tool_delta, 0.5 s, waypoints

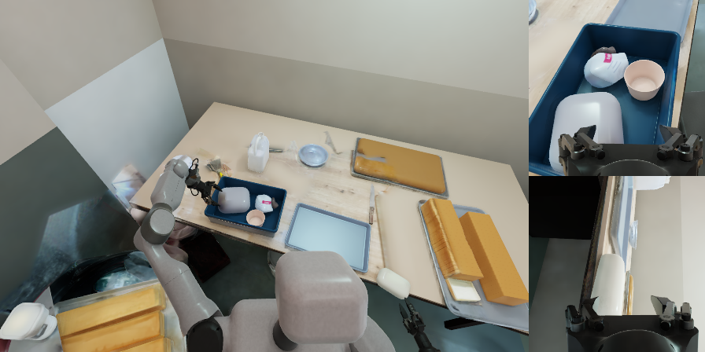R 644 1156 231, -10 13 99, -9 -99 13, 74. L -213 1016 692, 60 80 4, 0 5 -100, 89. Camera 1213, 1 77 64, 100 -2 0

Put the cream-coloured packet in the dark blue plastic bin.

R496467515484497509501 L500500500500500500500
